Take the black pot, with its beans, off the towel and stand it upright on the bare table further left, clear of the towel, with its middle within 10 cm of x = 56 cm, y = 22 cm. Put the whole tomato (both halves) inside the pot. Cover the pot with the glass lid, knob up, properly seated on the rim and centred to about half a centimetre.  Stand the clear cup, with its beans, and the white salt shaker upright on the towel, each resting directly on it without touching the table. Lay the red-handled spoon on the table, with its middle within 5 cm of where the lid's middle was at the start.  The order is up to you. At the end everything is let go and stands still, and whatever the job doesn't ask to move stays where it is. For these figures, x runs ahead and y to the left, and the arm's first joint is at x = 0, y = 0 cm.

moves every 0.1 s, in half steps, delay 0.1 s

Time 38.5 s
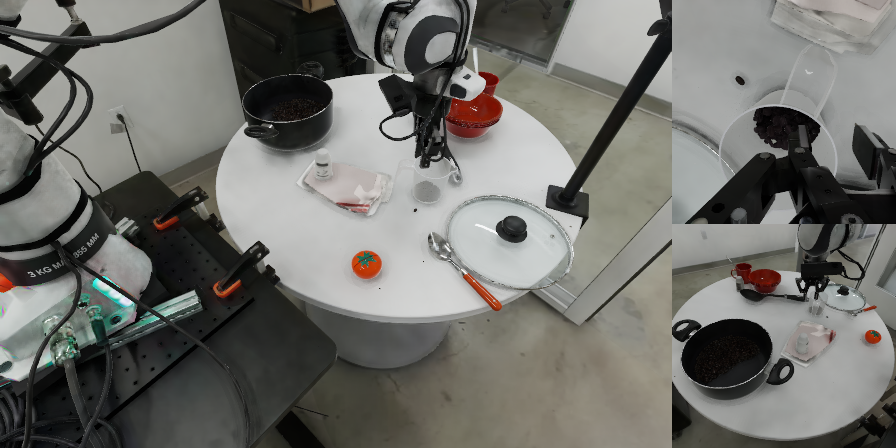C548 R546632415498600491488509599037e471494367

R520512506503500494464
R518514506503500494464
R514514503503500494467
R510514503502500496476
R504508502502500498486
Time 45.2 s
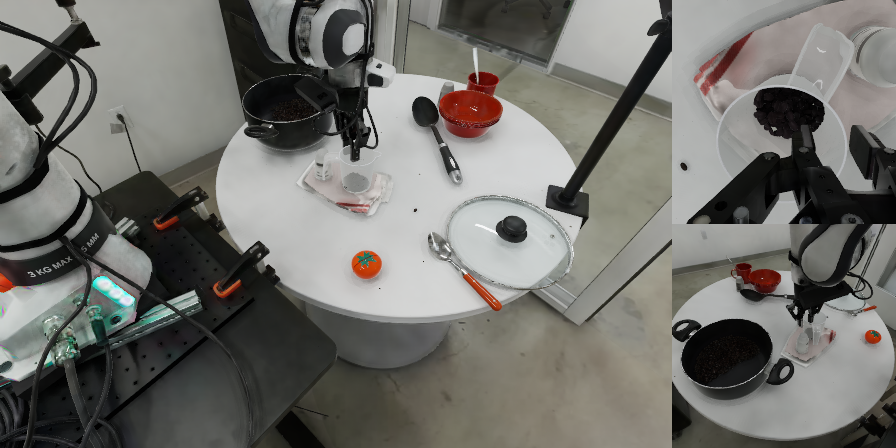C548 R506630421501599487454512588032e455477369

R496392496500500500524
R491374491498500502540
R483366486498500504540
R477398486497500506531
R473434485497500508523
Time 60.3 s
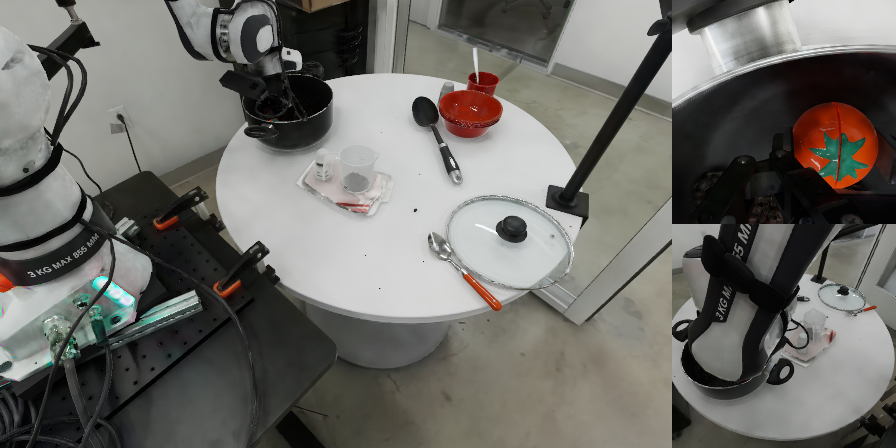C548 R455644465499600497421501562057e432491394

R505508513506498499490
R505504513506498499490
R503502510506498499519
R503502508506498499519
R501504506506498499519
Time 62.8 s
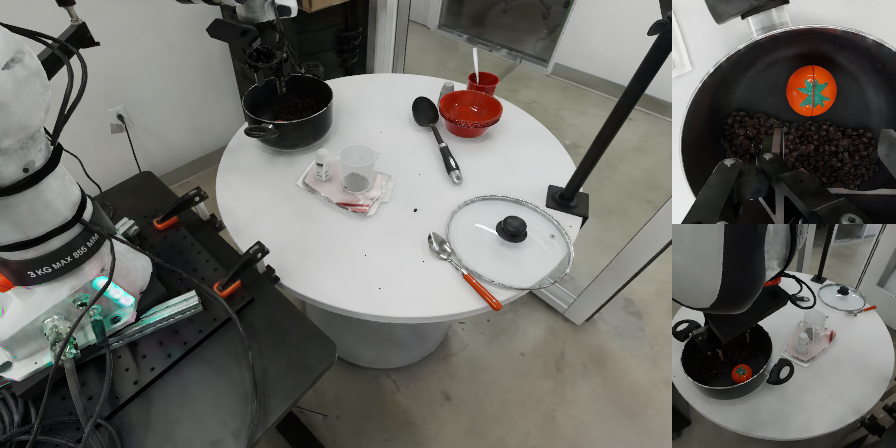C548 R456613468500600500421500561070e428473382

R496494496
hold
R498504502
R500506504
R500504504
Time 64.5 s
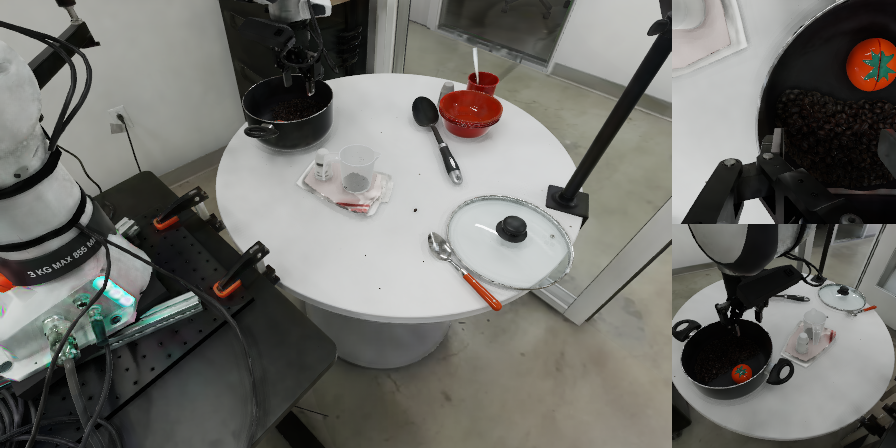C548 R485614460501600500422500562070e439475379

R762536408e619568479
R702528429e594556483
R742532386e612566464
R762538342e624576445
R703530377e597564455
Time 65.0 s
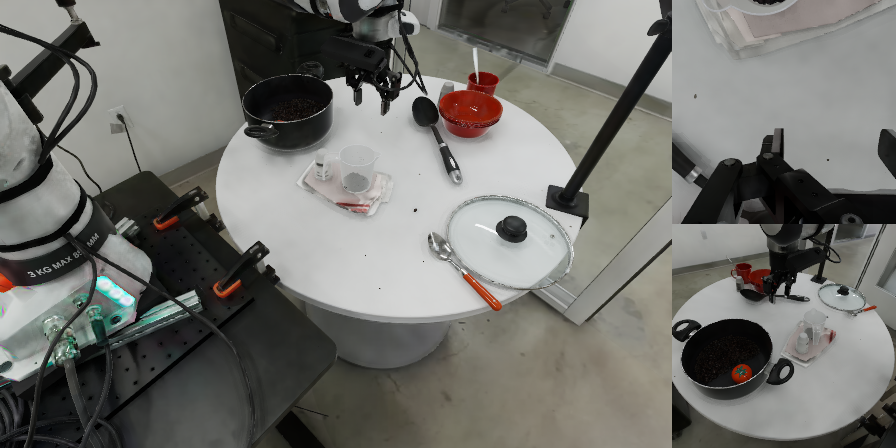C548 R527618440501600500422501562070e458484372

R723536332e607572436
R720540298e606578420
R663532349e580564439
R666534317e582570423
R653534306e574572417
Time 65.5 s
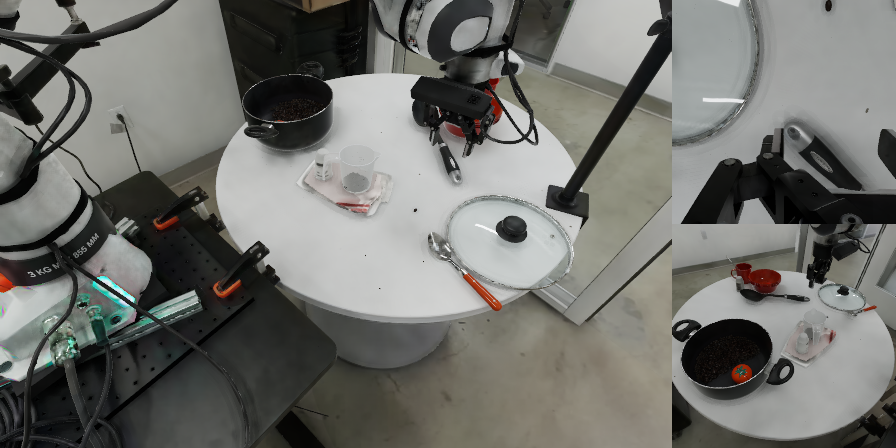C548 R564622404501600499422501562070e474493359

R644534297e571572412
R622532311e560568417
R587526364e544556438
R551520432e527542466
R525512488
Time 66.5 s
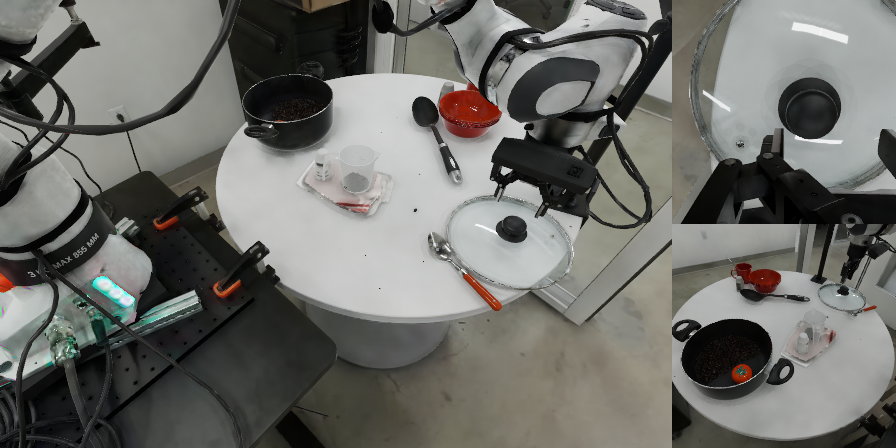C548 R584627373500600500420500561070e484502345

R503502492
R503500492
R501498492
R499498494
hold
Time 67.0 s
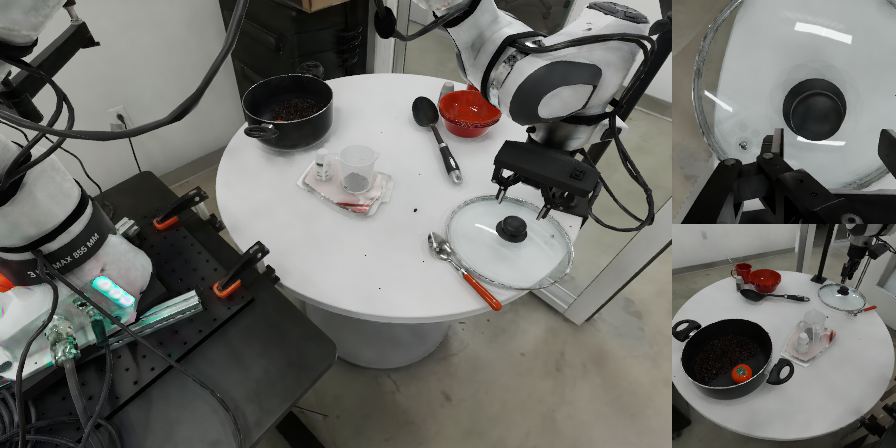C548 R585627372500600500420500561070e485503345

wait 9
R498516498
R501532494
R503550492
R507562493
R511568495
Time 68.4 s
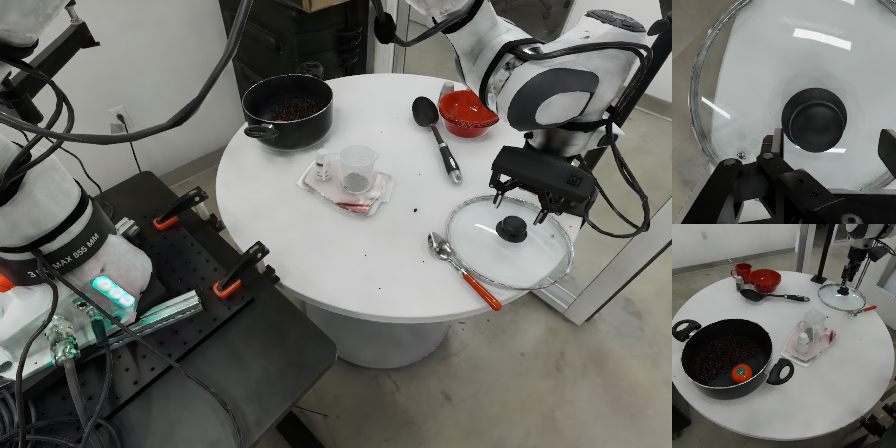C548 R583631370498600499421499561070e485505345

R520566500
R526548504503500494500
R528532505503500494500
R529518507503500492500
R527510507503500492500
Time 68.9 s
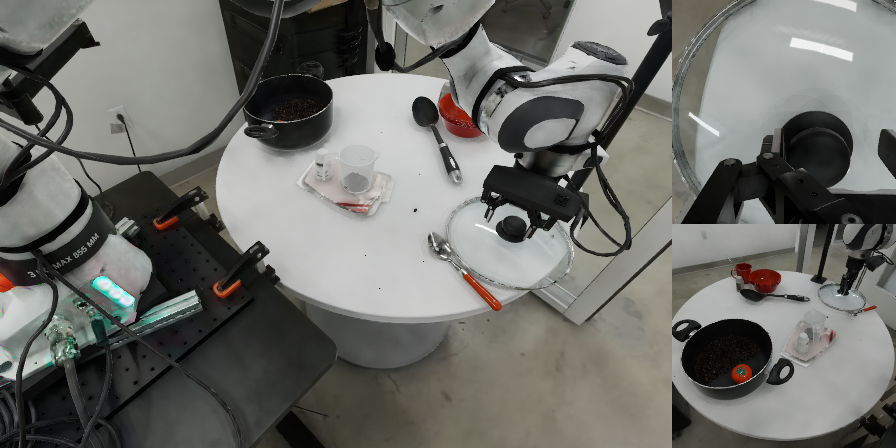C548 R582639370497600498421498561070e487510345

R526508504503500492460
R524508504503500494460
R520510504503500494460
R514510501502500496460
R506508503502500498460
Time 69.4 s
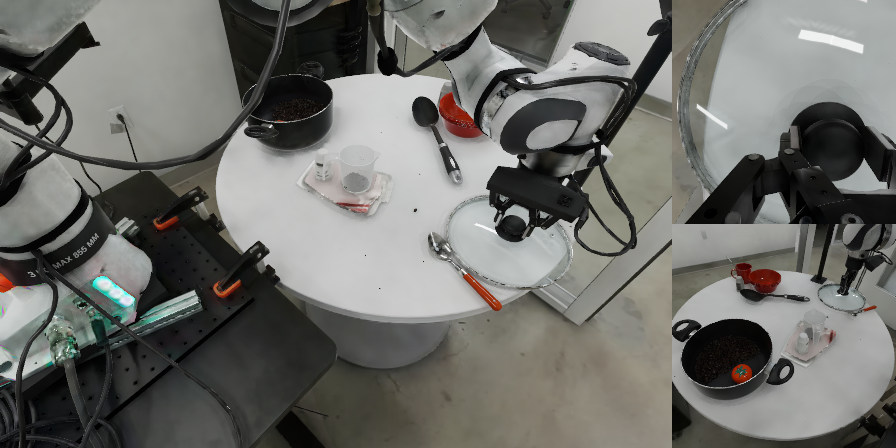C548 R585639370500600499420500561046e487511345

R502508502502500500460
R502508502502502500460
R500508502502502500460
R498508500
R498508500
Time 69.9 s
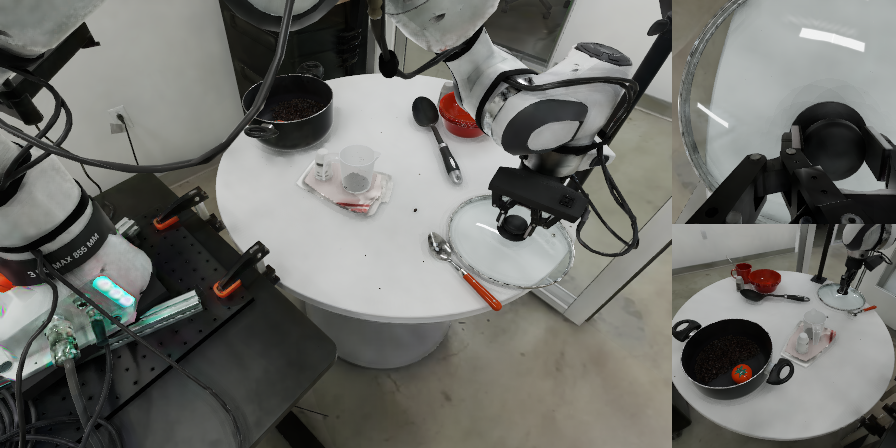C548 R586639370500600500421500561046e487511345

R496508500
R496508500
R496484500
R496460500
R496420500
R496380500
R496344502
R488356501
R476346500
R466382497497500508490
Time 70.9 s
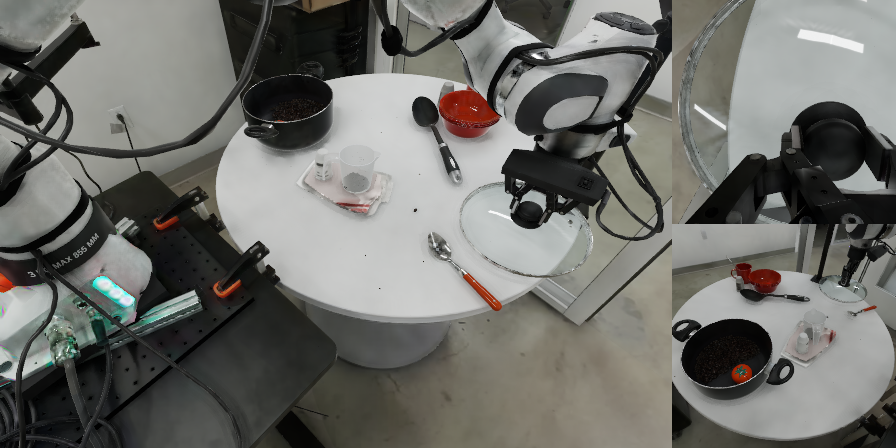C548 R590626371503600501421502561046e486506345

R462410496497500508490
R462434496497500508490
R464446497497500508490
R466450497497500506490
R470448497497500506490
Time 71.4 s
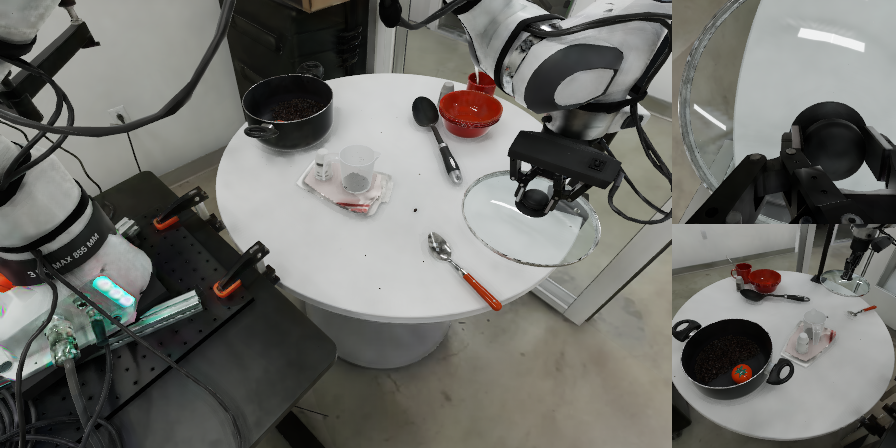C548 R588622370501600500421501561046e484500344

R476444498
R486446499
R496454500
R502466500
R506482501
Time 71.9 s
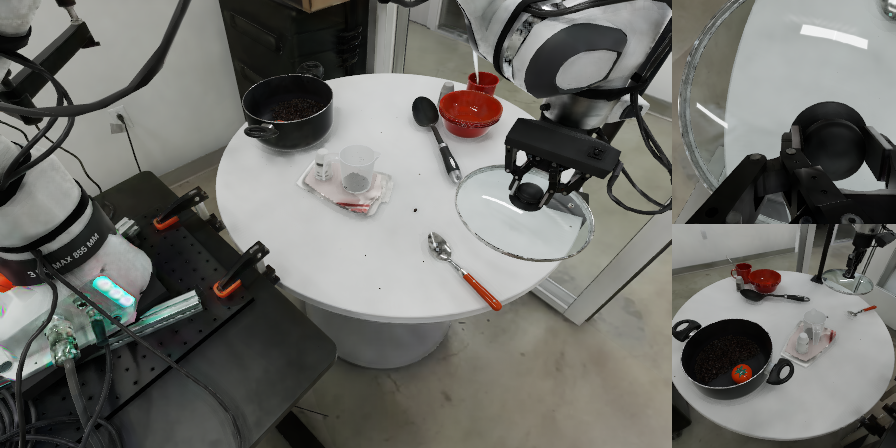C548 R584615370499600500421499561046e482496344

R506498501
R506508501
R506510499
R508508499
R510506501
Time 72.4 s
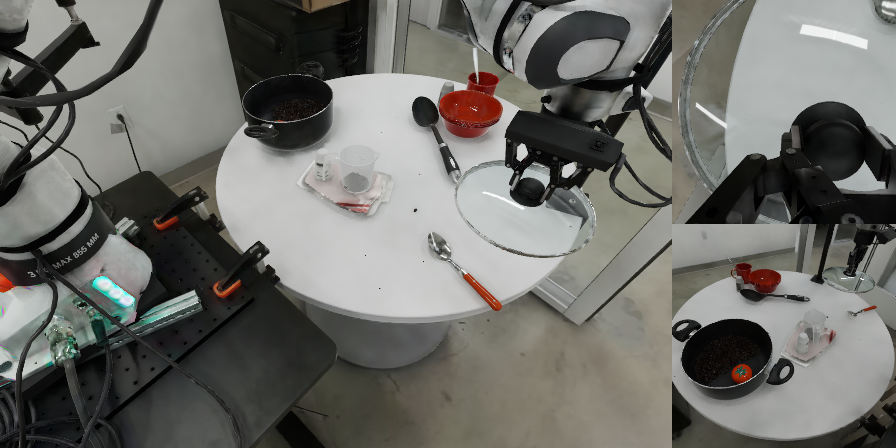C548 R584614370499600500421499561046e481494344

R512506501
R512506501
R512506501
R512506501
R512504501
R510502501
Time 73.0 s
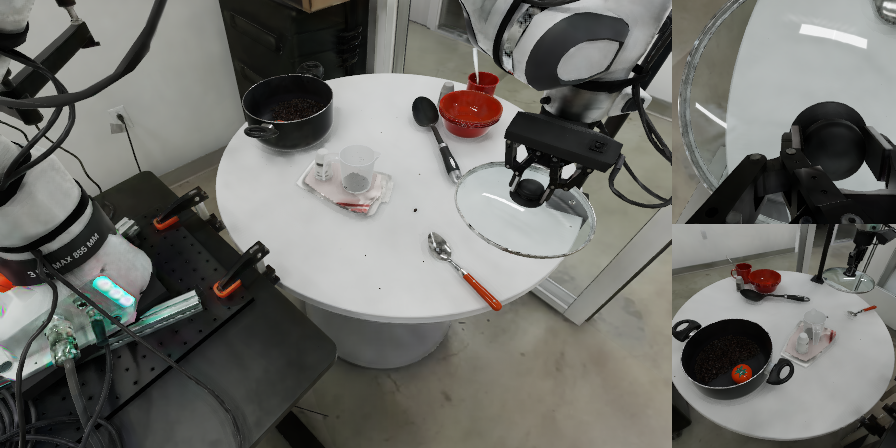C548 R584615370499600499421500561046e482495344

R508502501
R506500501
hold
hold
hold
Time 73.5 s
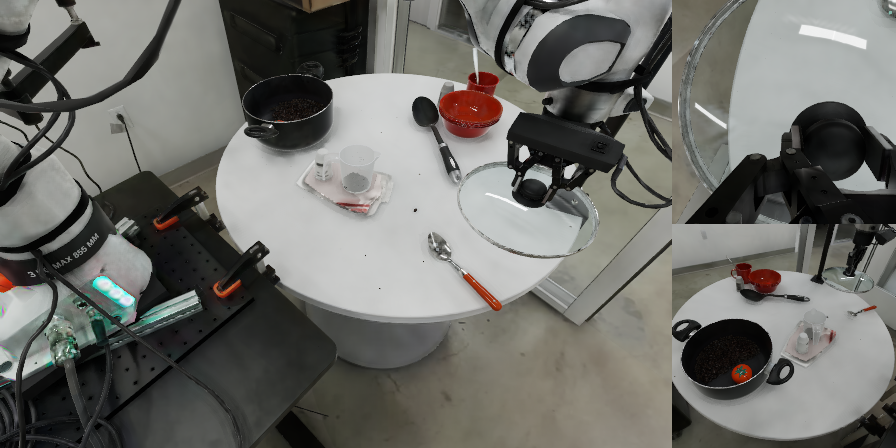C548 R585615370500600500421500561046e482496345

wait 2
R493498515e495496506
R472494562e488488525
R441486633e473476552
R396478709e452462582
R405478676e455462568
R360468710e434444580
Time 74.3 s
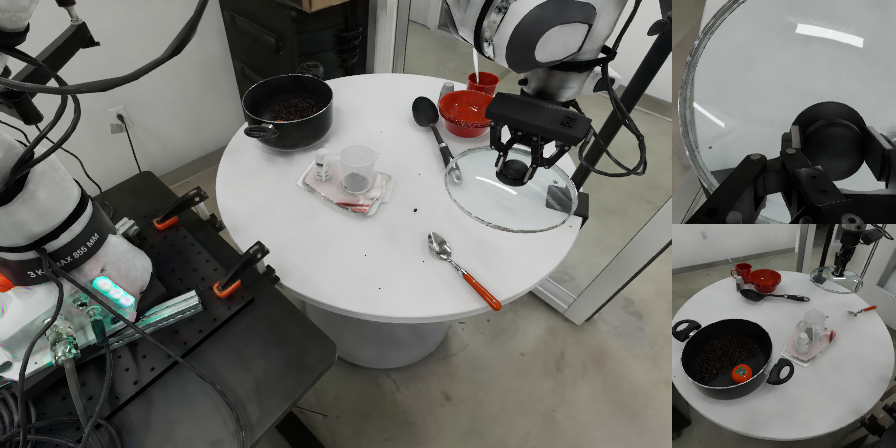C548 R576614398501600500421501561046e477494355

R314458727e414430584
R344460662e426434557
R293454689e403424565
R246450697e383416565
R296458637e405428543
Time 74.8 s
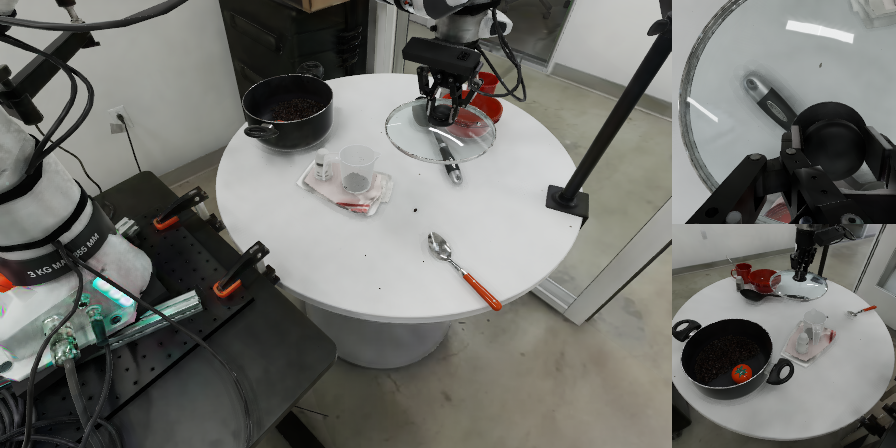C548 R548610436501600500421500561046e465489369

R249456645e388424542
R220456634e376420534
R287464582e404434515
R260462576e395432510
R256460557e394432500
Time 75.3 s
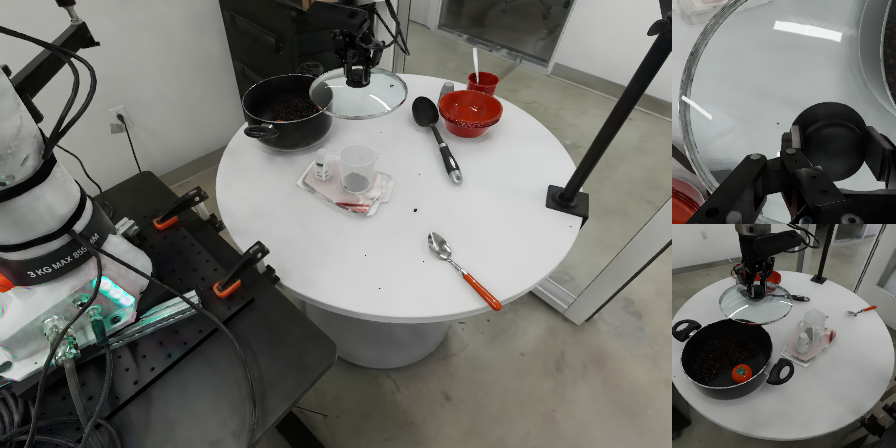C548 R498605469500600500421500561046e444480381

R255462543e394432492
R274464527e405438487
R335468502e430448479
R414474480e460458474
R473480467
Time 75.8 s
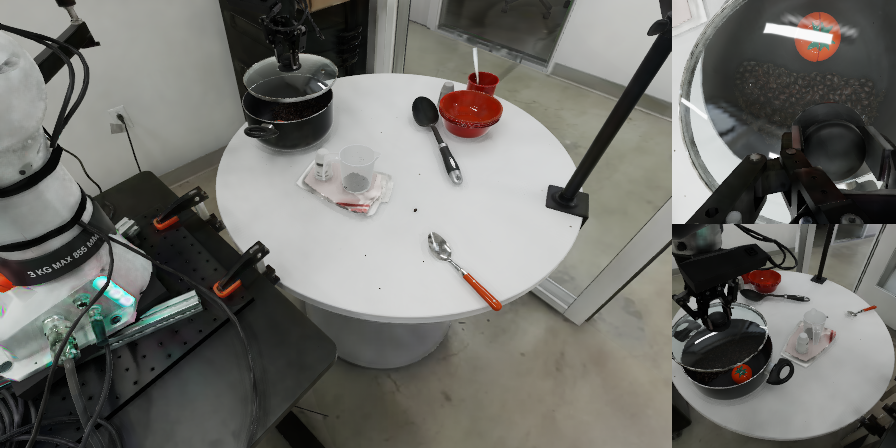C548 R463602479500600500420500561046e431475383

R505484464
R509486467
R501486472
R492486477
R489488485
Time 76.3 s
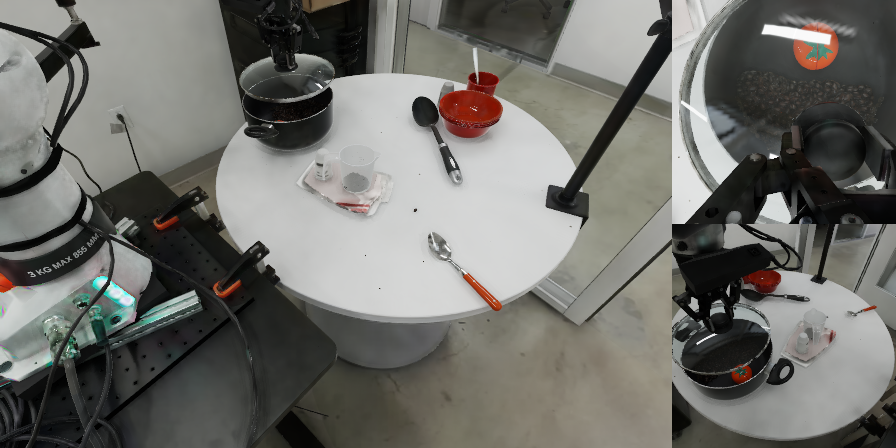C548 R465601475501600499422501562046e430473381

R491492493
R494498499
R496502504
R499506506
R502506504
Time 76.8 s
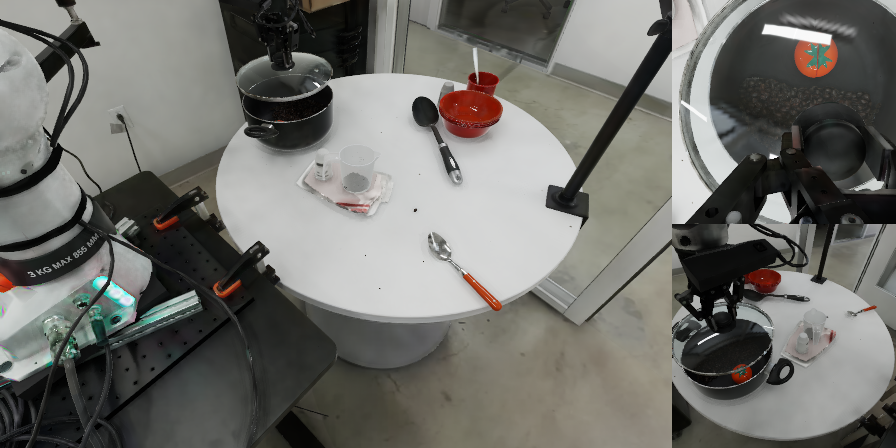C548 R464600474500600499421501561046e430471379

R504504504
R504504504
R504504504
R501504506
R501504506
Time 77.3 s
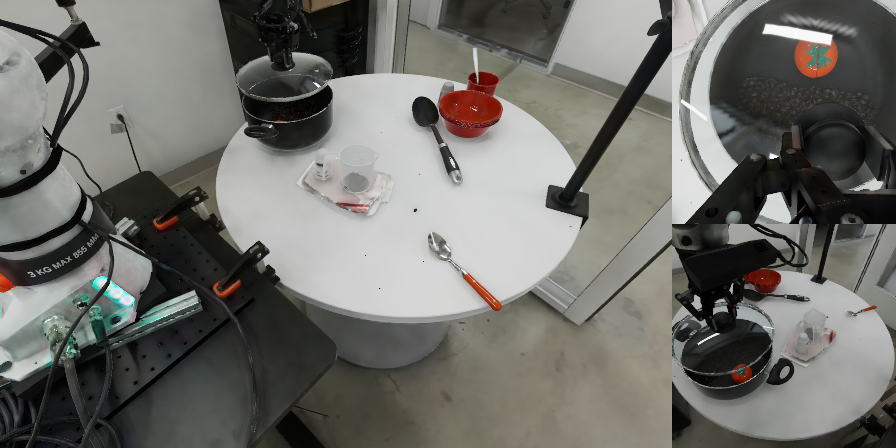C548 R464600474500600499421500561046e430471380

R501504506
R501504506
R501504506
R502526504
R502544504
R502546504
R502550502
R502544502
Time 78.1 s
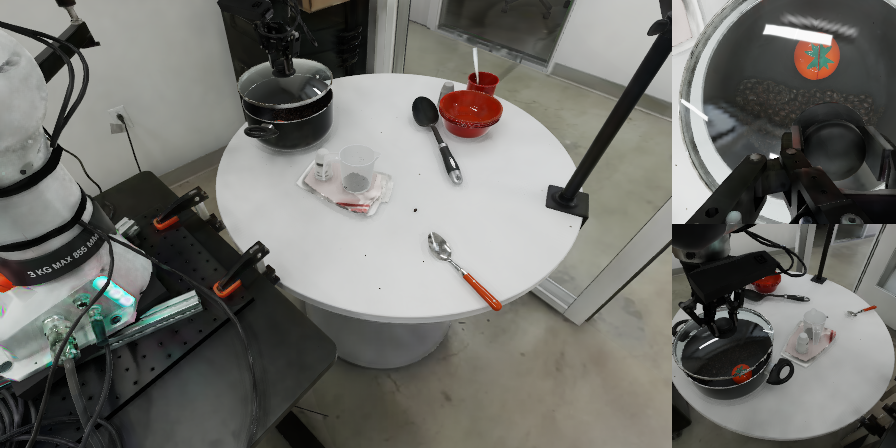C548 R464606474500600499421500561046e431474382

R502536502
R502528502
R502520502
R502510504
R502502502
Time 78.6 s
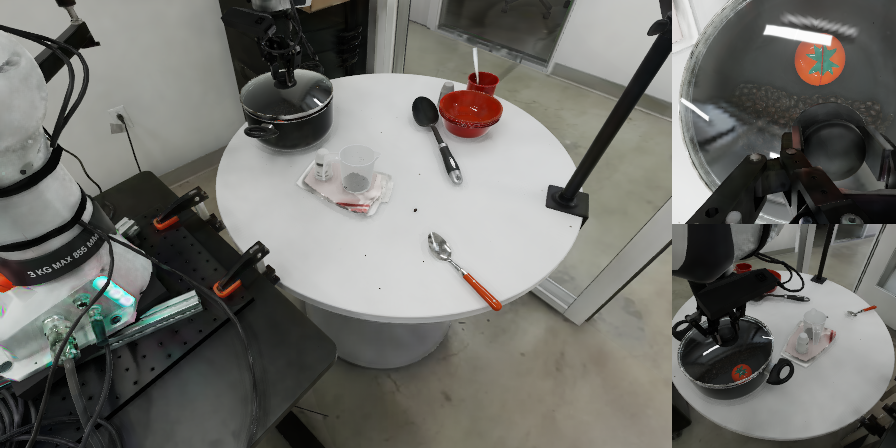C548 R464612474500600499421500561046e432477384

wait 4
R502504500
R500512498
R500512498
R502516500
R502520500
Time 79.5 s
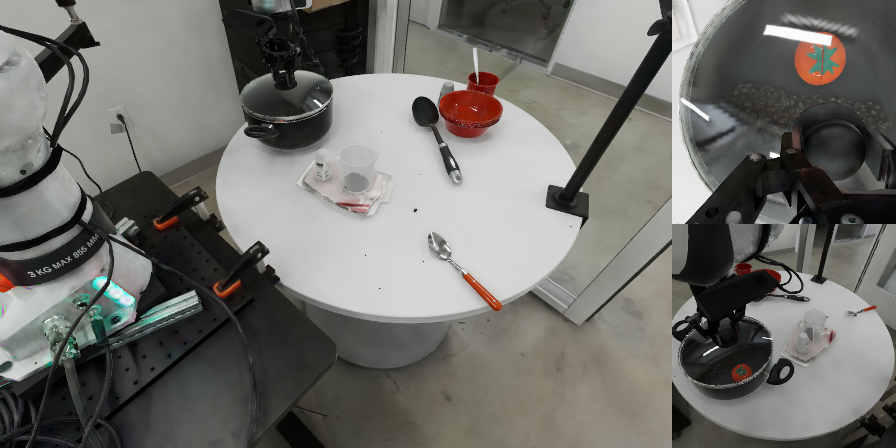C548 R464613474500600499421500561046e432478385

R502516502
R502512502
R502508502
R502504500
R502504500
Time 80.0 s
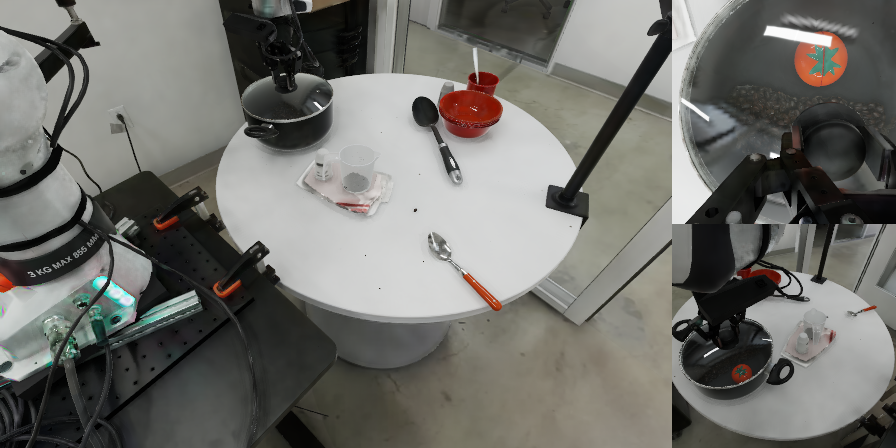C548 R464614474500600500421500561046e432478386

R502504500
R502504500
R502504498
R500504498
R500504498
R500504498
R500504498
R500504498
R500504498
R500504498500500500520
R500502498500500500520
R500502498500500500520
R500502498500500500513
R498502498500500500505
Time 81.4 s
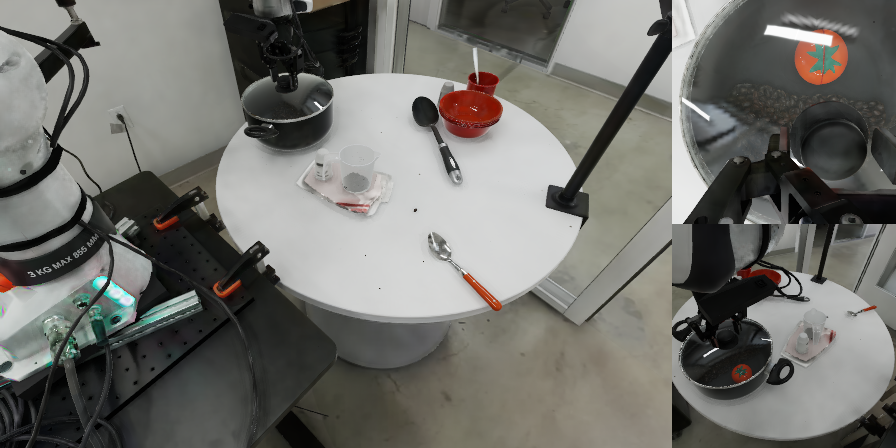C548 R464614474500600500421500561066e432478386

hold
R498480498
R498456498
R498422498500500500480
R497394494500500500480
R495406487498500502483
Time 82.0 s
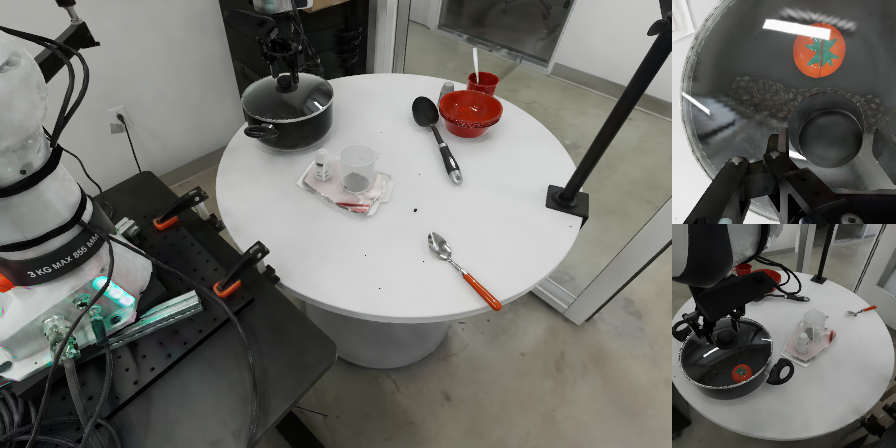C548 R465610477501600502421499561054e432477384

R492430481494500501493
R490460475494500503500
R488482475494500503500
R488490475494500503500
R488492475494500503500
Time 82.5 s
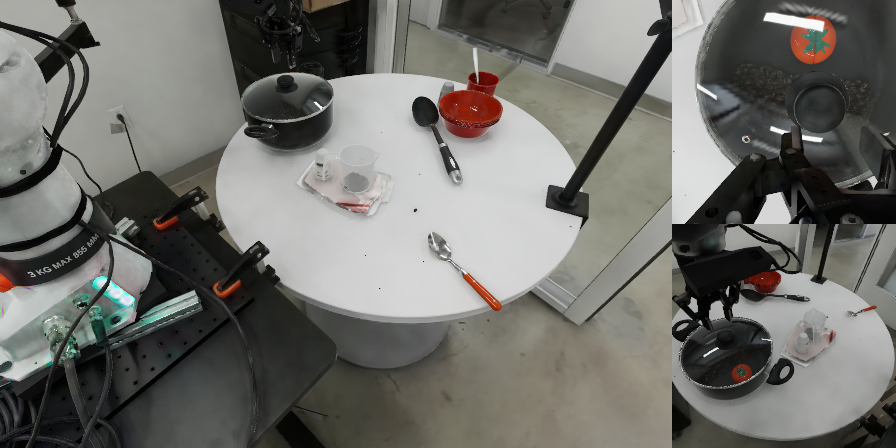C548 R465602477501600502421500561046e431473381

R490488479
R491488485
R495488491
R496492496
hold
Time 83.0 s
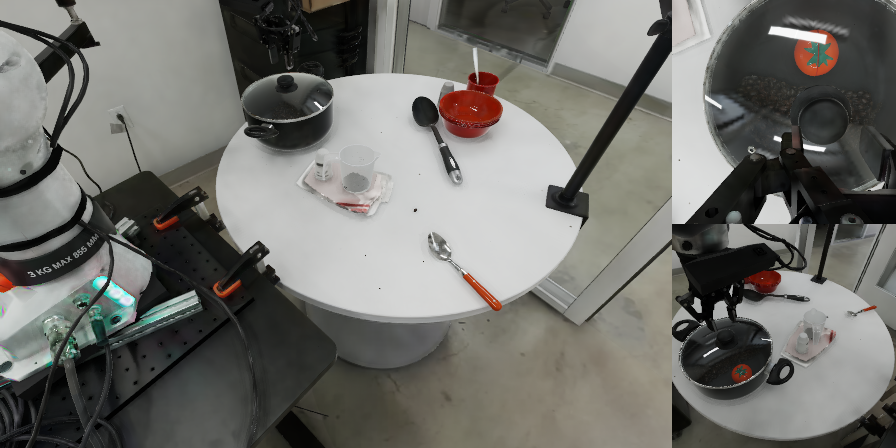C548 R464601474500600500421500561046e430472380

hold
R498504502
R500504504
R500504504
R499502506
R499502506
R499502506
R499502506
R499502506
R504504504e502504502
R512506501500496500500e506504503
R527508494500494500500e512506501
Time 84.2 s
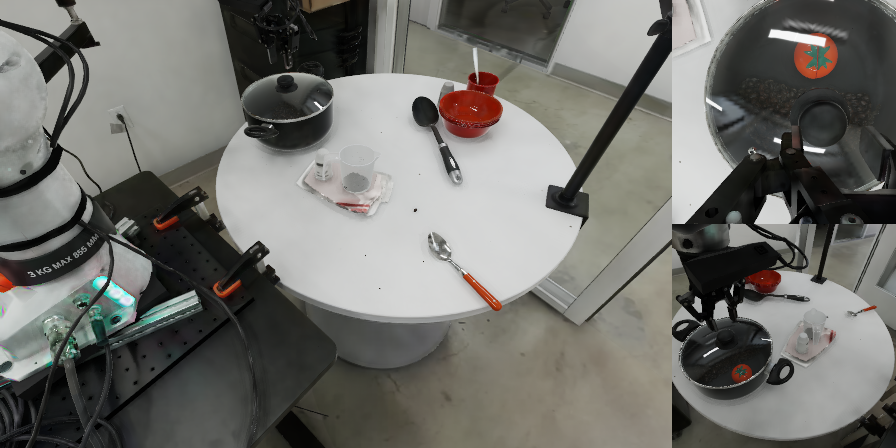C548 R464600474500600500421500561046e431471379

R543512488500490500500e518508500
R562518480500486500500e526510500
R577524473500482500500e532512499
R590528466502480500500e538514498
R600532459502476500500e543516496
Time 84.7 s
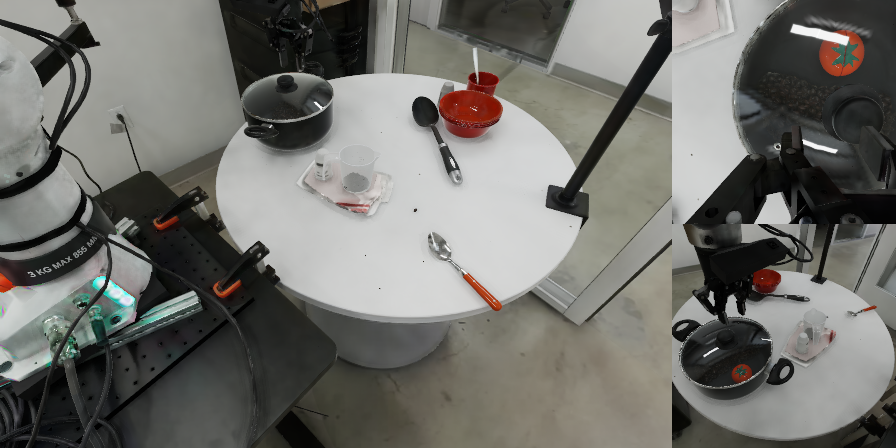C548 R474602469499600499416500555046e435472378

R609534454502474500500e547518494
R618538447504472498500e551518491
R624540439504468498500e555520489
R629542430504466498500e558522485
R632544418504464498500e560522482
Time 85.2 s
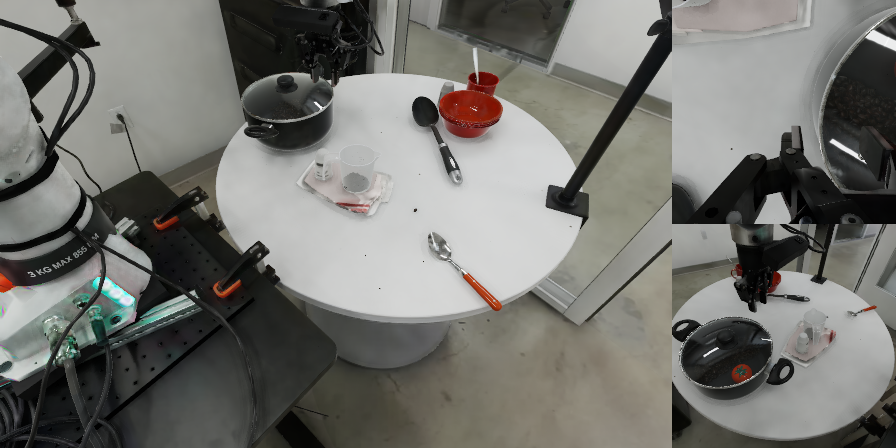C548 R496607456498600498408499540046e444474375

R633544410504464498500e563522476
R634546400504462498500e565524472
R633546392504460498500e565524468
R630546384504460496500e564524464
R624548377506458497500e564524460
